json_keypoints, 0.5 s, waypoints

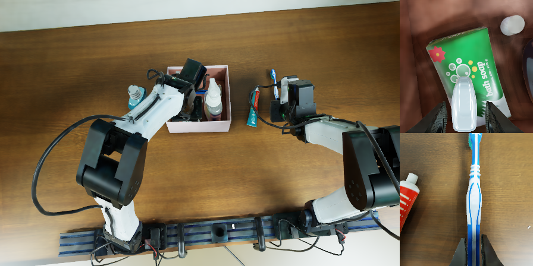R 374 -230 24, 63 2 -77, 3 -100 0, 11. L 352 71 52, 20 -1 -98, -8 -100 0, 31. Camera -3 45 865, 33 -1 -94, -8 -100 -1
{"right": {"points": [298.1, -231.7, 116.9, 373.7, -214.3, 24.0, 374.5, -245.0, 24.0]}, "left": {"points": [328.0, 72.4, 169.6, 350.4, 45.1, 52.0, 354.5, 96.4, 52.2]}}

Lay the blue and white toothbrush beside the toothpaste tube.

{"right": {"points": [304.2, -231.2, 129.8, 376.7, -199.0, 34.8, 378.3, -259.3, 34.8]}, "left": {"points": [328.4, 70.6, 276.7, 351.4, 42.9, 159.3, 355.6, 94.4, 159.4]}}
